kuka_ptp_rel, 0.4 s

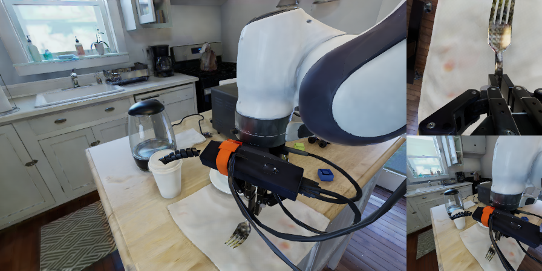R joints 3 14 21 -135 -10 147 108, 464 222 76, 0 0 -100, 97 26 0, 11. Camera 289 477 404, 71 -53 -46, -63 -78 -6

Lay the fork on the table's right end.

PTP_REL {A1 -0.37, A2 -0.01, A3 0.38, A4 0.04, A5 -0.19, A6 -0.07, A7 0.17}
GRIP(0.0)
